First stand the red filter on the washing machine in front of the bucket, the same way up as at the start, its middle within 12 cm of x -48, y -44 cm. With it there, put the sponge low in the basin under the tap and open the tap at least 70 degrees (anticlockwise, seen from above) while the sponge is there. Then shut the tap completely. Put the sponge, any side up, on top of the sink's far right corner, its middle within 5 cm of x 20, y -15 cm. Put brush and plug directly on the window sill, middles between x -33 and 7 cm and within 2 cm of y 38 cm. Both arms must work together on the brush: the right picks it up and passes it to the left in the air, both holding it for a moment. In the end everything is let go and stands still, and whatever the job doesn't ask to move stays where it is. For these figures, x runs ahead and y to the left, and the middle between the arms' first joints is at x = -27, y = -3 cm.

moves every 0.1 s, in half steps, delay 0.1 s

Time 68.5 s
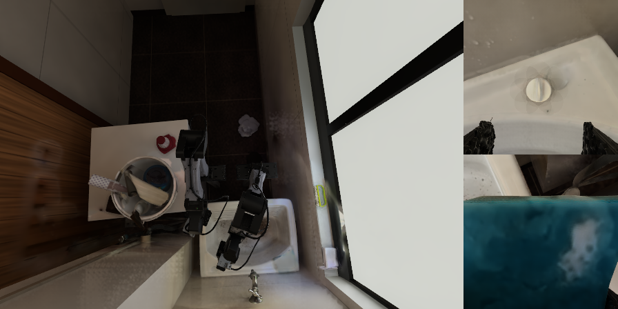C578 R458770225488595471407499536067 L488785172471563428407499536052

L507506490492488499500
L507506490492490497500
L507506492492490497500
L507506492492490497500
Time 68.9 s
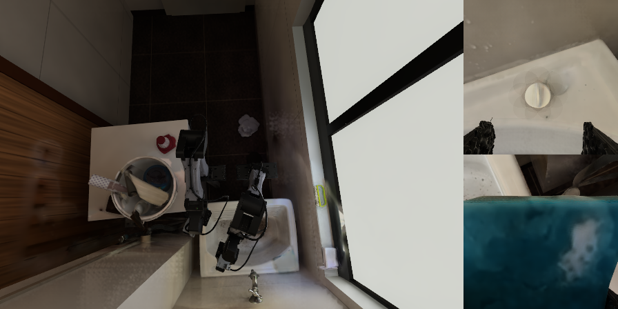C578 R458770225488595471407499536067 L488785171472563427406499535052

L505504492494492500500
L504500494494494500500
L504498496
hold
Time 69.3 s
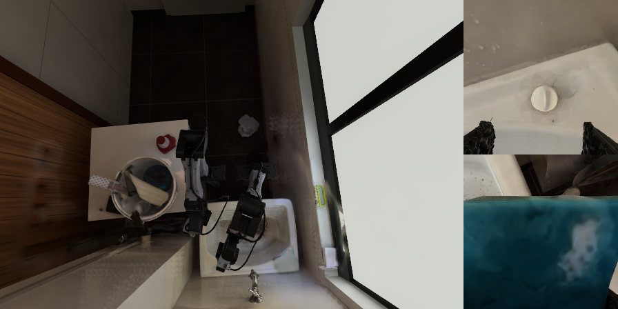C578 R458770225488595471407499536067 L488786170475561425405500531052

L500502504
L500506506
L499508508
L502508506
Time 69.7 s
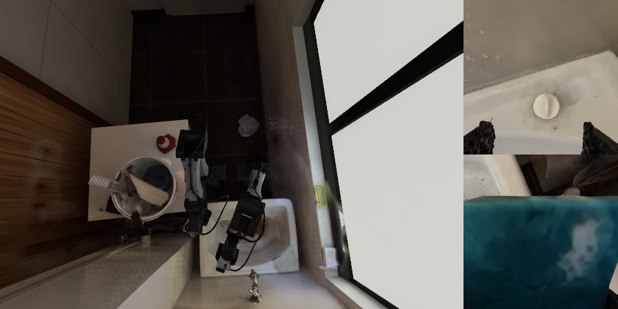C578 R458770225488595471407499536067 L488785169476560423405501530052

L502508506
L502506506
L502506506
L502506506
L502504504
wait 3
L493520491
L485540481
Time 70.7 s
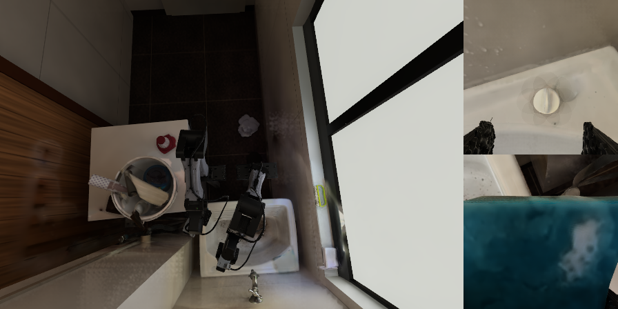C578 R458770225488595471407499536067 L489786170476560424405501531052

L478554468
L471544454
L472524448490500505500
L474512448488500505500
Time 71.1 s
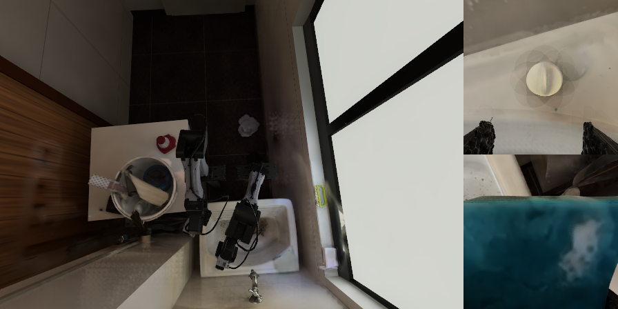C578 R458770225488595471407499536067 L487799169477565427405501531052

L479508454490498505500
L483506459492498503500
L485504463492498503500
L487502465492500503500
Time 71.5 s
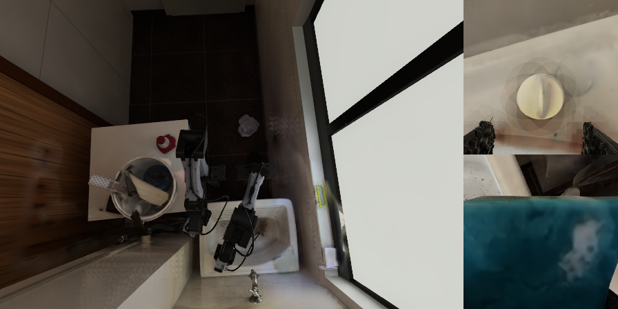C578 R458770225488595471407499536067 L485803165476563426405501531052

L490506473494500502500
L493510481
L495510490
L496510494
